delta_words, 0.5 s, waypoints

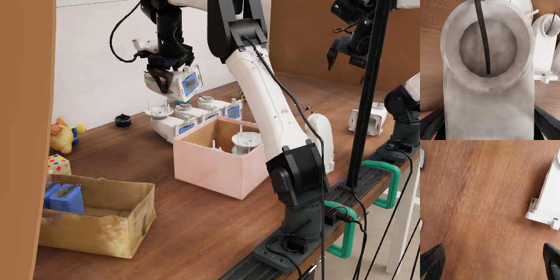R 372 302 1155, -10 85 51, 88 32 -36, 87. L -98 297 1049, -4 95 31, 53 -24 81, 63. Camera 480, 0 40 92, 100 1 0

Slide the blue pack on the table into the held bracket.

R right 61 down 44 away 11 tipnear 12 cw 10 tipright 8 open 3 L left 64 down 75 near 24 tipnear 9 cw 7 tipleft 12 close 41
